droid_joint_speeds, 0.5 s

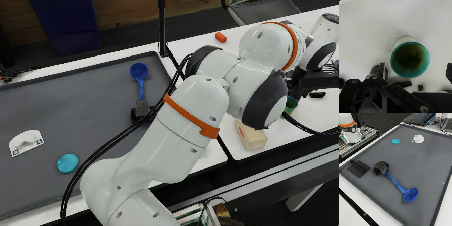R joints -66 48 -2 -69 4 119 -53, 300 -695 98, 0 0 -100, 28 96 0, 87. Camera -207 -11 869, 60 -22 -77, -34 -94 0

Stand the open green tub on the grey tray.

[0.01, 0.12, -0.01, 0.05, 0.01, 0.06, 0.05, 0.45]
